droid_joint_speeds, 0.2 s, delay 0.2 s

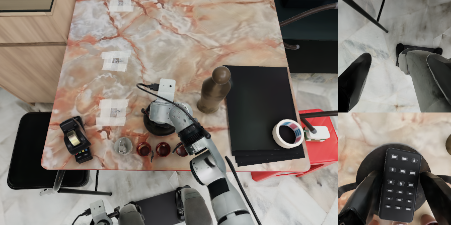R joints -74 -12 11 52 88 51 -73, 406 -90 415, 35 -13 -93, -35 -94 0, 47. L joints -14 11 8 81 -3 -3 -5, 153 226 88, 36 9 -93, 12 -99 -5, 75. Camera 144 -33 1080, 35 -9 -93, -25 -97 0

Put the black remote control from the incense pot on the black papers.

[-0.05, -0.02, -0.05, 0.03, 0.05, 0.06, -0.06, 0.98, 0.00, 0.00, 0.00, 0.00, 0.00, 0.00, 0.00, 0.00]
